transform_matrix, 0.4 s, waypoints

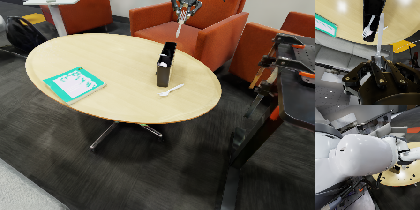R 578 -57 258, -11 74 -66, -92 -32 -21, 24. Camera 354 616 443, 31 -65 -70, -89 -45 2
matrix: 0.367 -0.924 -0.110 0.578 -0.585 -0.321 0.744 -0.057 -0.723 -0.209 -0.659 0.258; gripper: 0.024

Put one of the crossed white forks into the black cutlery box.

matrix: 0.258 -0.962 -0.093 0.614 -0.538 -0.223 0.813 -0.063 -0.802 -0.160 -0.575 0.252; gripper: 0.000
